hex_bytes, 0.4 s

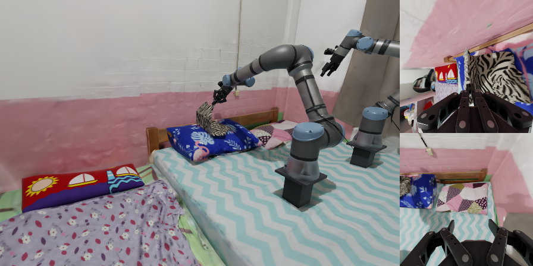R 928 66 1566, -23 89 40, 86 -1 51, 87. L 104 263 1497, -65 75 -11, 68 64 34, 9. Camera 612, 0 31 95, 100 0 0

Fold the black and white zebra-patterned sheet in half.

80080080080080080001780290E79F8407FC811FF2
